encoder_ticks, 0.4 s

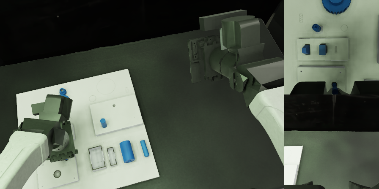R joints -1 73 72 -41 -1 0, 340 -254 227, 75 0 -66, -1 -100 -1, 74. L joints -22 91 57 -42 -11 -20, 265 162 42, 28 8 -96, 1 -100 -8, 10. Camera -2 -2 819, 46 -11 -88, -25 -97 -1
2037,2875,2863,1585,2039,2050,74,1802,3086,2694,1571,1928,1818,10

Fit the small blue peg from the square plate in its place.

2037,2875,2863,1585,2039,2050,74,1840,3091,2685,1585,1995,1851,0
